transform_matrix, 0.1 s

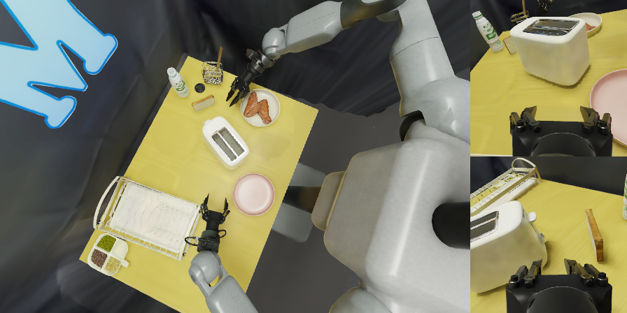R 551 -258 121, 33 72 -61, 75 -59 -30, 39. L 414 172 122, 26 -72 -64, -96 -15 -22, 79. Camera 364 87 953, 6 -14 -99, -91 -41 0
right matrix: 0.577 0.748 0.327 0.551 0.360 -0.593 0.721 -0.258 0.733 -0.298 -0.611 0.121; gripper: 0.039
left matrix: -0.062 -0.963 0.264 0.414 -0.676 -0.154 -0.720 0.172 0.734 -0.223 -0.642 0.122; gripper: 0.079

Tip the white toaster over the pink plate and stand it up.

right matrix: 0.581 0.743 0.333 0.539 0.326 -0.587 0.741 -0.258 0.746 -0.321 -0.584 0.117; gripper: 0.040
left matrix: -0.098 -0.967 0.237 0.427 -0.677 -0.110 -0.728 0.166 0.730 -0.231 -0.643 0.122; gripper: 0.080
